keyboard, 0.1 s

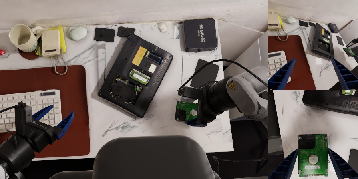R 189 1123 139, -43 89 -15, 15 23 96, 74. L -226 1020 125, 53 50 68, 82 -49 -28, 88. Camera 1188, 0 98 19, 100 0 0

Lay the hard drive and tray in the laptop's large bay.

R> a10 r10 w6 k6 e6 j2 x15 L> d27 r2 w4 k3 e1 l7 x1
